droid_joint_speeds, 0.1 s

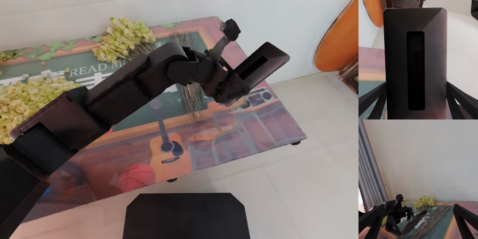R joints 11 51 -21 -105 -95 45 20, 457 -337 295, 61 71 35, 79 -54 -28, 99. L joints 44 -17 -56 101 64 -9 -49, 497 -115 147, 11 -90 -43, -95 -22 22, 82. Torso joints 120. Base. Camera 220 25 441, 50 0 -87, -1 -100 -1

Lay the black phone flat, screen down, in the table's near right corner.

[0.00, 0.00, 0.00, 0.00, 0.00, 0.00, 0.00, 0.00, 0.11, 0.35, -0.17, 0.00, -0.29, 0.32, -0.74, 0.30, 0.000, 0.000, 0.000, 0.00]
